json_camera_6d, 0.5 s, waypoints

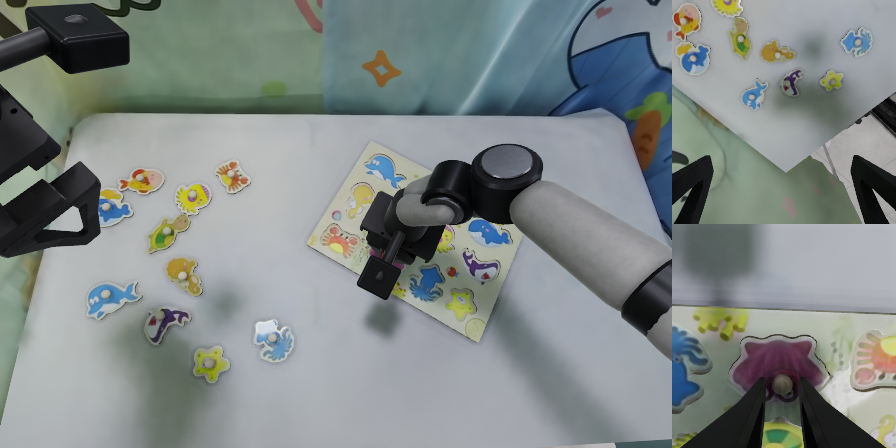R 79 44 616, -13 49 86, -89 -45 12, 21. L -220 -22 310, -3 39 92, 75 62 -23, 89. Camera 607, 6 -38 -93
{"right": {"position": [0.079, 0.044, 0.616], "rotation": [-0.443, 0.750, -0.491, -0.887, -0.445, 0.120], "gripper": 0.021}, "left": {"position": [-0.220, -0.022, 0.310], "rotation": [0.657, -0.686, 0.312, 0.753, 0.615, -0.234], "gripper": 0.089}}

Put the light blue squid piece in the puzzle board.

{"right": {"position": [0.061, 0.048, 0.586], "rotation": [-0.442, 0.750, -0.491, -0.888, -0.445, 0.120], "gripper": 0.028}, "left": {"position": [-0.220, -0.022, 0.310], "rotation": [0.657, -0.686, 0.312, 0.753, 0.615, -0.234], "gripper": 0.089}}
